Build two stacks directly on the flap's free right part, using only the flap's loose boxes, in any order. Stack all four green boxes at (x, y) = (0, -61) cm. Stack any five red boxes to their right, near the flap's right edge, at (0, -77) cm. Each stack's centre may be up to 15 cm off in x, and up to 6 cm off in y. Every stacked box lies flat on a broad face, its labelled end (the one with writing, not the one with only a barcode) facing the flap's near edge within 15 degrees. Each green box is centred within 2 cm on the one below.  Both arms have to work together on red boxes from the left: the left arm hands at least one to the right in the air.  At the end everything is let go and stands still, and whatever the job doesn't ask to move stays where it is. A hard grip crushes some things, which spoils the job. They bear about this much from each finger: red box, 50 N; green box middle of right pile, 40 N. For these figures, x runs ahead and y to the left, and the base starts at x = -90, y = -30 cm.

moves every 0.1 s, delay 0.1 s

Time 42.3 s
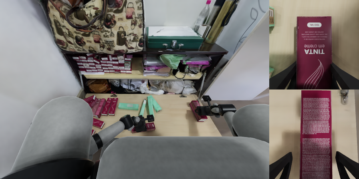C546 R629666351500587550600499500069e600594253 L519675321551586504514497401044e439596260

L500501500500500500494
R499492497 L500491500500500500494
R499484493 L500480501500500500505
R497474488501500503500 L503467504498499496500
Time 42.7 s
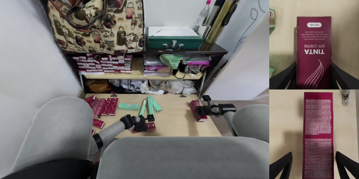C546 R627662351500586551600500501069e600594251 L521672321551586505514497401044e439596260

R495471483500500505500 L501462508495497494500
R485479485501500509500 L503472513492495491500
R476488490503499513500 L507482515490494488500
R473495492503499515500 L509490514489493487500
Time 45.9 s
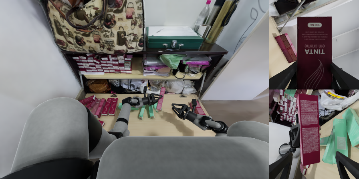C546 R562634341427510568533592522069e573609231 L549632360597484521492406466044e479603275

R495499499503500513500 L504495504490493487500
R497499500502500507500 L503497503494496493500
L502499502498499498500
hold
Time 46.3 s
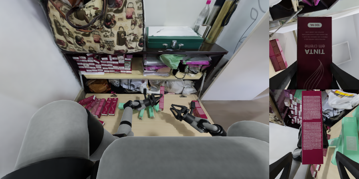C546 R560634340427498568520595524069e572610232 L550631361592474530481405475044e483604274

L499499502
L499499502
L499499502
L499499502
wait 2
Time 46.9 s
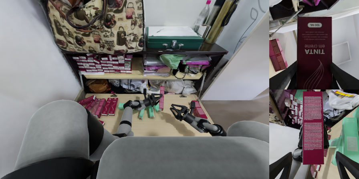C546 R560634341427498568520595524069e572610232 L550631361592474530481405475044e483604274

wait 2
R495500505500499500500
R490499510499498500500
R485499515
R484500517499498499500
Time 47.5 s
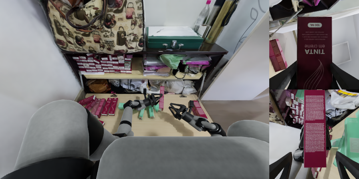C546 R557633343426497567519595525069e571610233 L550631361592474530481405476044e483604274

R484502515
R487503514
R489503512
R489504511
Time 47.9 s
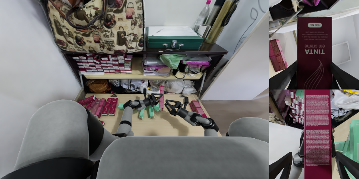C546 R550632349425497566518595526069e569611239 L550631361592474530481405475044e483604274

R491504510
R492503509
R494503508
R495504506
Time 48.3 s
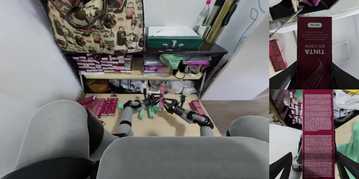C546 R547632352425497566518595526069e568611241 L550631361592474530481405475044e483604274

R498504503499500498494
R500505502499500498494
R500504501499500499489
R500503501499500499489
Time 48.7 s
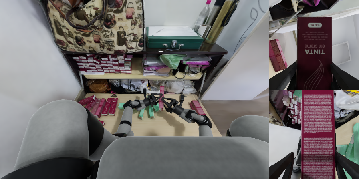C546 R547632353425497566519595525060e567611242 L550631361592474530481405476044e483604274

R500503501499500499489
R499502501500500500489
R499501500500500500489
R499500500500500500489
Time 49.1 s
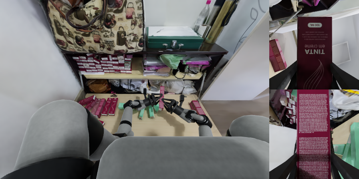C546 R547633353425499566521595524048e567611242 L550631361592474530481405476044e483604274

R499501500500500500494
R499501500500500500494
R499501500500500500494 L499501499500500500525
R499501500500500500505 L499501499500500500525
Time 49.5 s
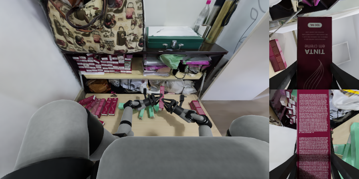C546 R547633353425499566520595524048e567611242 L550631361592474530481405476048e483604274

R505500499 L492504497500500500515
R511500498 L484505495
R517500498499500497500 L472508493500500501500
R519501498498500494500 L465512490499499503500
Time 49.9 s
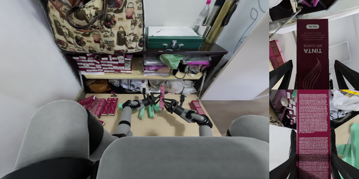C546 R548633353425499566521595524048e568611242 L547630361592474530481405474067e481604273

R516501499499500494500 L471511491499499503500
R513501500499500493500 L472510495499500506500
R513502500498500492500 L468508498499500509500
R517503501498501490500 L461509500499499511500
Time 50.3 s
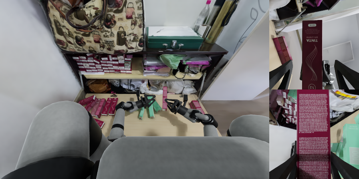C546 R553634352425506566527594522048e571610242 L535634359593479530487404475067e475606269

R512502501499500493500 L473508499499499508500
R512503500498500493500 L475508499499499509494
R514504500497500491500 L469507501499499511494
R518504500498501489500 L461508502499499512489
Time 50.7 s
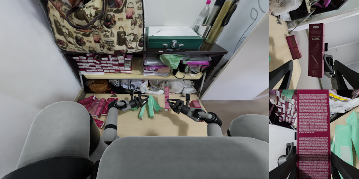C546 R558635352426514566536591520048e573610242 L523636359594492532500403476064e470607267

R512501501499500492500 L472509500499499509489
R513503500498500492500 L475505501499500509489
R515504500497500491500 L469506501499500511495
R518504501498501489500 L461508503499499513500
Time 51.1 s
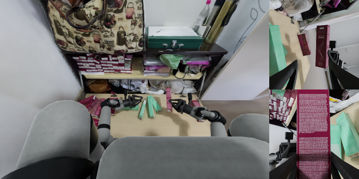C546 R562636352428524566545588517048e575609242 L511638360594504533512403477048e464606267

R513501501499501492500 L471507502499499510500
R518503500499500492500 L474506500499499509500
R526506500498500491500 L469507501499499511500
R531506500497501489500 L460509502499499514500
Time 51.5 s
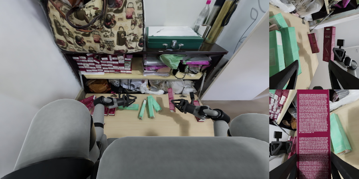C546 R569638352432535565556582515048e579608243 L498640361592518535526406479048e457604267

R521504500498501493500 L471507502500500510500
R521505500498500493500 L473506501500500509500
R529508500498500491500 L468507501499499511500
R535507500498500489500 L461508501499499513500
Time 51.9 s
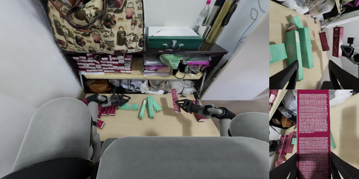C546 R576640352436542564563577512048e583606243 L488642361589529535537410479048e452602267

R525503501499501493500 L471506502499499510500
R520502501499501493500 L472505502499499510500
R522504500498500491500 L467507501499499511500
R527505501498501489500 L460509501498499513500
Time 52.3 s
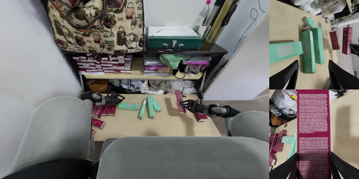C546 R586642351441551563571570510048e588603244 L474644362583542536551416480048e446599268

R520502502499501492500 L470507501499499510500
R518502501499501493500 L471506502499499510500
R520504500498501491500 L466507502499499512500e482488502
R523504501497501489500 L458508502499499514500e479485502
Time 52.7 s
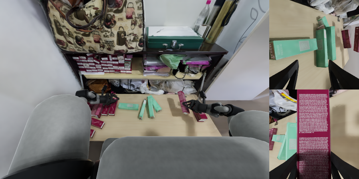C546 R591644351446557562577564509048e591601245 L463646363577553537561423482048e441596269

R517501502498501492500 L471505501500499509500
R515501501499501492500 L473505501499499508500
R515503500498500491500 L467507501499499511500
R517504499497500490500 L459508501499499514500
